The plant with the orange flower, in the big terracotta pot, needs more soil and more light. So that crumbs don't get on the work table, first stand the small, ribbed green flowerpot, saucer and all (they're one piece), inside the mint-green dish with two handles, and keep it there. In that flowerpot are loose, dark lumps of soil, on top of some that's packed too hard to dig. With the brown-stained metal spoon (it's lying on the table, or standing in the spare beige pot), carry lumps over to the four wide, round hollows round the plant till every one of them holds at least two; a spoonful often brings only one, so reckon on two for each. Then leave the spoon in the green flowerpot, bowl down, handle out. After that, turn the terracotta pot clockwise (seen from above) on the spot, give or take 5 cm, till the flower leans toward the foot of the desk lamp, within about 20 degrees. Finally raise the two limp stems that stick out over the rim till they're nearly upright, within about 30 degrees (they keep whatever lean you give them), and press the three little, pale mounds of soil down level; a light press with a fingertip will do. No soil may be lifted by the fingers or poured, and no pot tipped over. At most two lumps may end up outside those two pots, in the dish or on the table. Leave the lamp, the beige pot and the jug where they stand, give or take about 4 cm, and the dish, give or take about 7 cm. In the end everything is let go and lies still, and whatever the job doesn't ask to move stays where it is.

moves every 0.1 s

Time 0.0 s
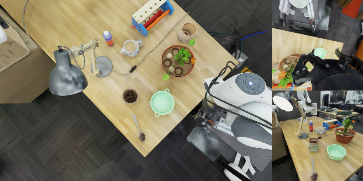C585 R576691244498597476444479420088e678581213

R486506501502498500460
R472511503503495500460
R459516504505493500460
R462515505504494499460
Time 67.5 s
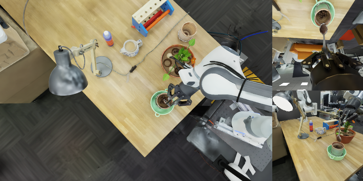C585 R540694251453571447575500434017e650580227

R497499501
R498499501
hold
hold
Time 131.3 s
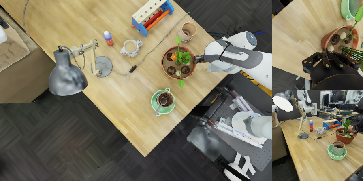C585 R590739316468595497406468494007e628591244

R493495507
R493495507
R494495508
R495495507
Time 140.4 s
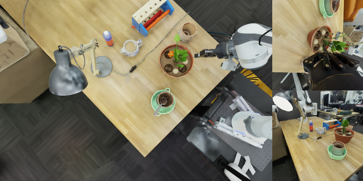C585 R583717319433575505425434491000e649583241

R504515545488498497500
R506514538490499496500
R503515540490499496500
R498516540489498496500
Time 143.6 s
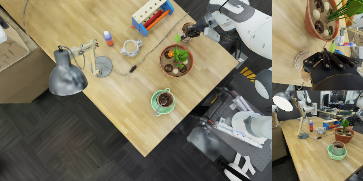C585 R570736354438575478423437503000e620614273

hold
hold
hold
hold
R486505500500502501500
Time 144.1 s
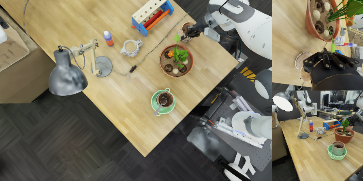C585 R570736353438575478422437503000e620614273

R472511499500505501500
R465504497500506502500
R465497497501507503500
R476480494502507504500
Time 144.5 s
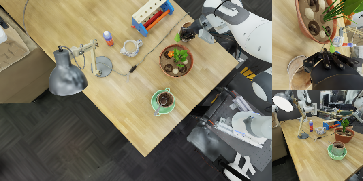C585 R562737351436574478424436506000e619614272

R486464491503506506500
R492453482503505507500
R497447473502505507500
R500449463502504505500
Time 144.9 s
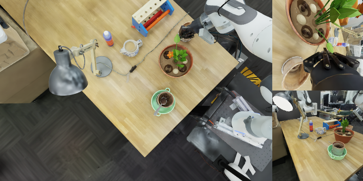C585 R559728350433571480427433507000e620610269

R502455456502504503500
R504466455502503501500
R505475457501503500500
R507482462
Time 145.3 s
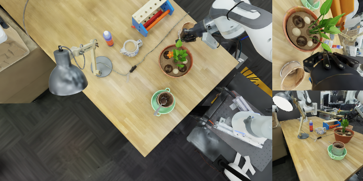C585 R557717339430569481429430507000e626599260

R508486467
R513492487500502497500
R518497505498502495500
R516507508494503490500
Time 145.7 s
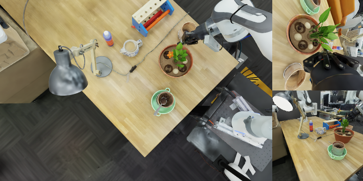C585 R559715336432571481427432509000e628596257

R512515505490503485500
R505521498486502482500
R500527494484501480500
R498528494485501480500
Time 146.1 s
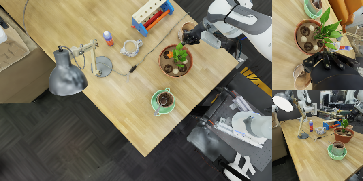C585 R562719335444578472417447518000e626599259

R497527495486501482500
R497523496489501484500
R499515498492501489500
R499511499494501491500
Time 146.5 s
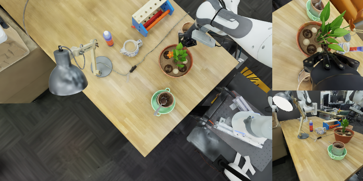C585 R561726333456582464410462524000e620605262

R500509499494501492500
R500508498494501492500
R500509497494500492500
R500510497494500491500
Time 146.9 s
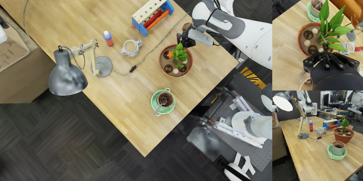C585 R561728332461583460409470527000e618607263

R500508498495500493500
R499505499497500495500
R500503500498500497500
hold
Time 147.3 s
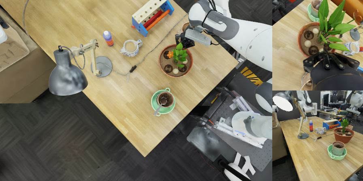C585 R561730332465583457407476528000e616610265

hold
hold
hold
hold
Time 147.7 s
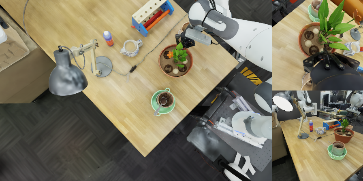C585 R561730332466583456407477528000e616610265

hold
hold
hold
hold
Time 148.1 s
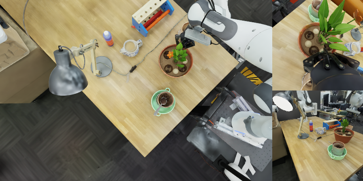C585 R561730332467583456407477527000e615611265

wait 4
R495507499500497501500
R492513499500494501500
R490517498500492501500
R490519498500491501500
R492517499500491502500
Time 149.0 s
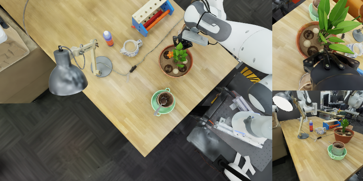C585 R559734331469583454405478523000e613614266

R497514501501495502500
R502511503501499502500
R504507503
R502507504
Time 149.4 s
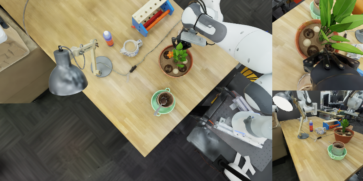C585 R559737331471583453405479522000e612616266

R501508503
R500509502
R499510501
R498509501501500503500
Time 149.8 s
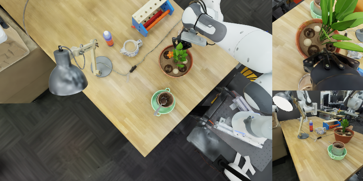C585 R560738331471583453405479523000e612617267

R498508502501500503500
R498507502502499503500
R498505502502499503500
R497505503502499503500
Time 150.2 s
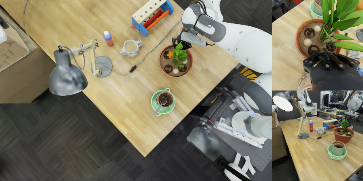C585 R560738331470583453405479523000e612617267

R497505503502499503500
R498504503502500503500
R498503502
R499502501
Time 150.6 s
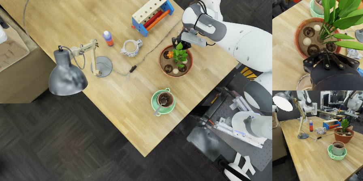C585 R559739331469583453405477522000e612617268

R500502501
R500502501
R500502501
R500502501
R500502501
R500502501
R500502501
R500502501
R500502501
R508479505504500502500
R517456509508500503500
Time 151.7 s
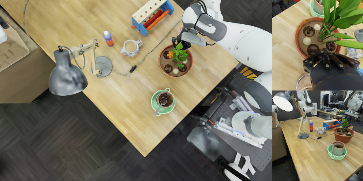C585 R559738333468583455405475521000e613616267

R531459507513499506500
R545466499517498507500
R547479488516497506500
R546490473518497507500
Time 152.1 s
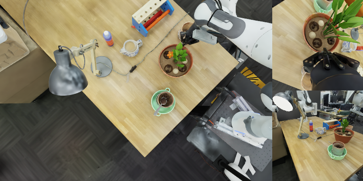C585 R569731339463587469407466515000e619606263

R541495464520497508500
R531496452522497509500
R523495441522497509500
R515493442517497508500
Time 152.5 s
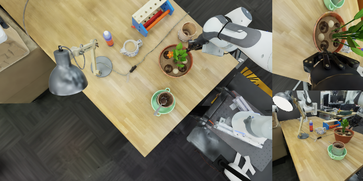C585 R577734331456589488410457504000e626596255

R506496443515497507500
R501499451513497507500
R499502458512497507500
R501501468509498505500
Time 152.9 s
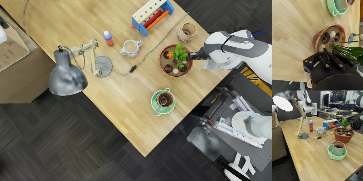C585 R576735320451587498413451497000e630591249

R501501483504498503500
R500500496500499502500
R498499503
R497501506498500502500
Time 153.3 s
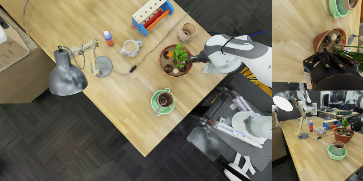C585 R577737317450587500414450494000e630591248

R495503507497500502500
R495504507496500502500
R495505505497499501500
R496506503497499501500
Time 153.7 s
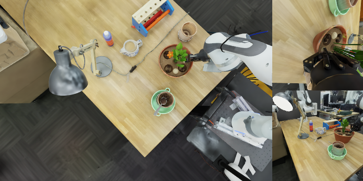C585 R576738318449586500414449495000e628592249

R497507501
R497507500
R497505499
R497503499
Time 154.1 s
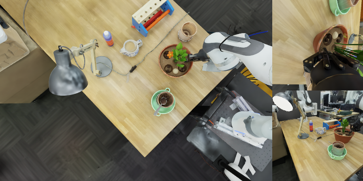C585 R576739319449586499414449495000e627593250

R497503499
R497503499
R497503499
R497503499
R497503499
R497503499
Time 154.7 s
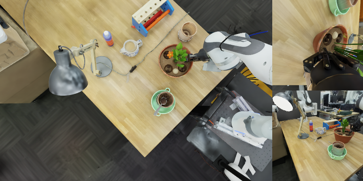C585 R576739319449586498414449496000e628593250

R497503499
R497503499
R497503499
R497503499
R497503499
R502480492503498500500
R506457485506496499500
R509458471512491498500
R510464456517489497500
R510475456514491498500
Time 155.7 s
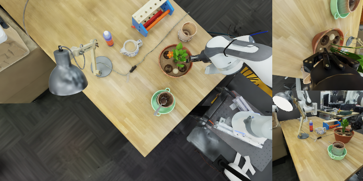C585 R576733315451587504414452484000e633589245

R506484453517489497500
R501489457519488496500
R487491465523486496500
R474492471524485496500
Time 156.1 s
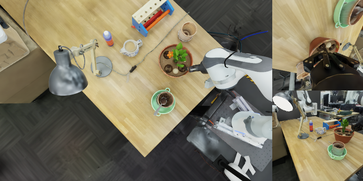C585 R573732303452586515416459466000e635586239

R464493485524485496500
R460494499522486496500
R464498509520489495500
R476508516516493496500
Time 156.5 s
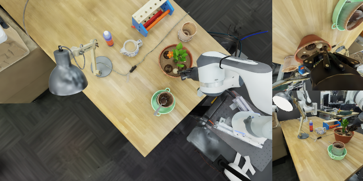C585 R561730299449583525421467448000e629588236

R487514519512495496500
R494517519509497496500
R497511516507498498500
R501508510503500499500
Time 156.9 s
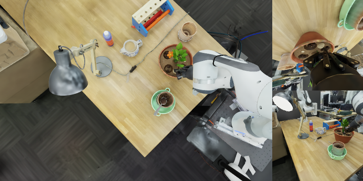C585 R558735303451582529422473443000e622592236

R504505504
R506502501499501500500
R508502500
R508503500
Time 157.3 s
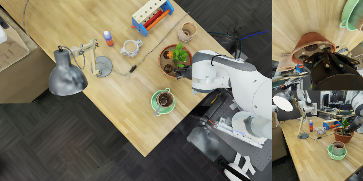C585 R558737304451582530422474443000e620594237

R507505500
R507506500
R507505499
R506503500
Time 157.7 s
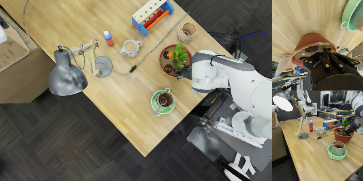C585 R559739304451582529422474443000e619594237

R506503500
R506503500
R506503500
R506503500
R506503500
R506503500
R506503500
R506503500
R506503500
R506503500
R506503500
R506503500
R509485497
R511467495
R523457484
R533448473
R542445462
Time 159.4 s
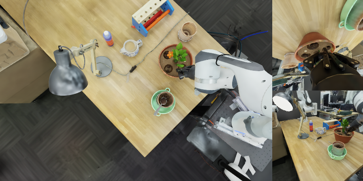C585 R562732302453583531421475445000e626590236

R547446455
R537458463
R526470472498499503500
R516481482498499502500
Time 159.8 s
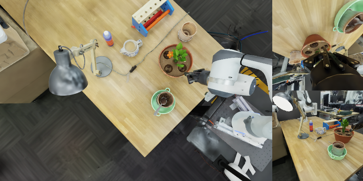C585 R570723295452582531421474445000e641583234

R512489487
R510493489
R509494491
R507493493
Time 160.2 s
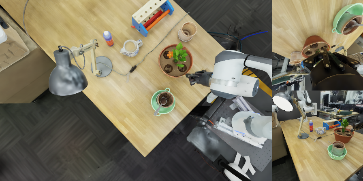C585 R572722293452582530421473445000e644582234

R505493496
R503494499
R502496500
R500499501
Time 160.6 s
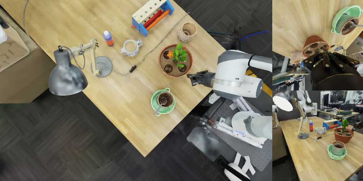C585 R573720292451582529421473445000e647582233

hold
R499502501
R499503501
R499503501
R499503501
R499503501
R499503501
R499503501
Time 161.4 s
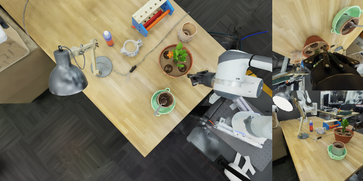C585 R573720292451582529421473445000e648582233

R499502501
R498501501
R498500501
R497499501
